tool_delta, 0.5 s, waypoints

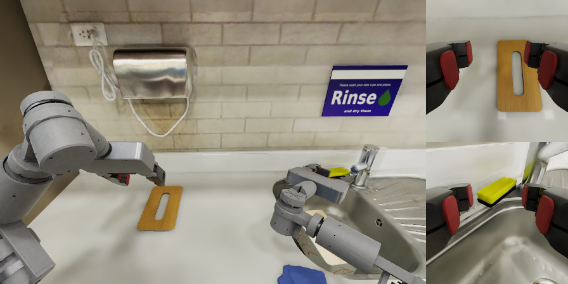R 507 515 725, 67 31 68, 71 0 -70, 106. L -250 435 582, 0 77 64, 100 4 -4, 106. Base. Camera 547, 0 44 90, 100 1 0

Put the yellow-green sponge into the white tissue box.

R500493502500500500499 L500500500500500500500 B500500500
